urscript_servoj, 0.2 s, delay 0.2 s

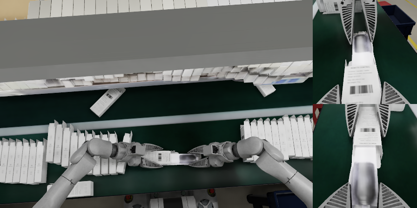R joints -78 -65 -3 -131 15 -24 53, 273 -100 25, 4 66 -75, 100 -7 -1, 45. L joints 58 61 24 -116 -16 8 -59, 290 47 24, -7 -77 -63, -100 9 0, 70. Camera 77 57 1313, 35 -1 -94, -7 -100 -2
servoj([-1.3630, -1.1378, -0.0522, -2.2793, 0.2557, -0.4138, 0.9324]) # right
rq_move(159) # right
servoj([1.0050, 1.0721, 0.4114, -2.0294, -0.2754, 0.1422, -1.0272]) # left
rq_move(106) # left

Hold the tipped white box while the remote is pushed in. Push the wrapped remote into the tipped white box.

servoj([-1.3140, -1.1090, -0.1120, -2.2928, 0.2386, -0.4407, 0.9085]) # right
rq_move(172) # right
rq_move(109) # left
